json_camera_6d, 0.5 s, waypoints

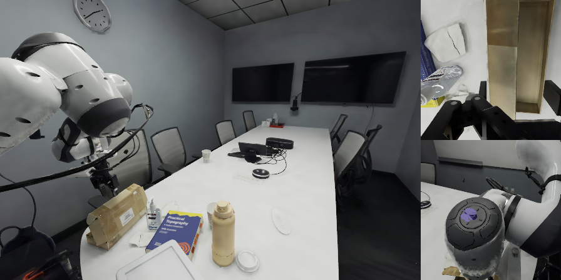R -469 257 792, 22 95 24, -92 12 37, 68. Camera 653, -1 -96 -27
{"arm": {"position": [-0.469, 0.257, 0.792], "rotation": [-0.318, 0.300, -0.899, -0.923, 0.118, 0.366], "gripper": 0.068}}

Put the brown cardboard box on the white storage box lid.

{"arm": {"position": [-0.531, 0.272, 0.811], "rotation": [-0.316, 0.254, -0.914, -0.948, -0.063, 0.311], "gripper": 0.039}}
